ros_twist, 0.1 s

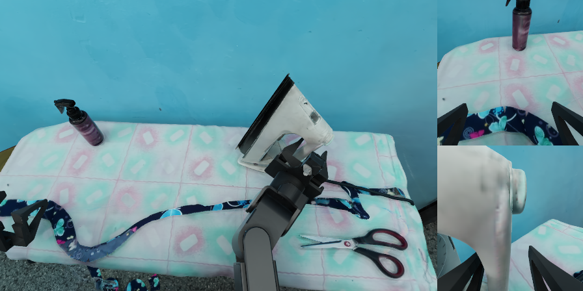R 524 -293 95, 85 -52 -4, -52 -82 -23, 49. L 386 292 81, 86 -11 -50, -12 -99 0, 99. Camera 239 -159 560, 52 10 -85, 8 -99 -7

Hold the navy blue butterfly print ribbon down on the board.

right_twist: {linear: {x: -0.004, y: -0.011, z: -0.009}, angular: {x: 0.00, y: 0.00, z: 0.00}}
right_gripper: {position: 0.050}
left_twist: {linear: {x: 0.000, y: 0.000, z: 0.000}, angular: {x: 0.00, y: 0.00, z: 0.00}}
left_gripper: {position: 0.100}
